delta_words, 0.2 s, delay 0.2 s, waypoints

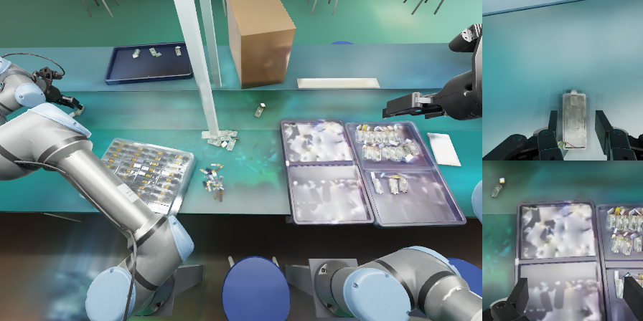R 361 348 290, 0 89 46, 100 1 -1, 88. L -835 738 681, 6 96 29, 99 -1 -16, 37. Camera 766, -1 89 45, 100 1 0

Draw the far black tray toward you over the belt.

L up 28 tipaway 0 open 1
